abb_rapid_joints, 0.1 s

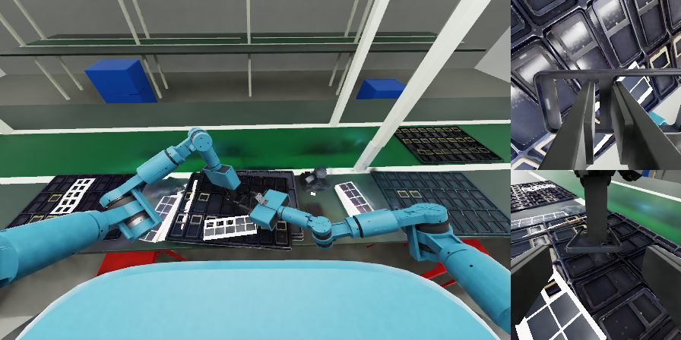R joints 146 -72 -18 101 -26 -37 -89, 439 27 159, 53 76 -37, 82 -57 0, 67. L joints -133 -94 142 -78 -52 96 -24, 486 94 134, -19 -34 -92, -53 -76 38, 11. Torso joints 417. Base. Head 0 48. Camera 63 2 770, 66 -1 -75, -1 -100 0
T_ROB_R: MoveAbsJ [145.9,-71.7,-17.5,101.2,-26.2,-37.2,-89.1], vmax, fine, tool0;
T_ROB_R: g_MoveTo 67.3;
T_ROB_L: MoveAbsJ [-132.6,-93.5,141.6,-77.9,-52.2,96.5,-23.9], vmax, fine, tool0;
T_ROB_L: g_MoveTo 11.1;
Set_torso [416.6];
Set_base [0.0,0.0,0.0];
Set_head [0.0,48.0];

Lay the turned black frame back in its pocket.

T_ROB_R: g_MoveTo 68.4;
T_ROB_L: MoveAbsJ [-132.4,-93.5,141.5,-78.1,-51.0,97.0,-20.1], vmax, fine, tool0;
T_ROB_L: g_MoveTo 5.7;
Set_head [0.0,47.9];
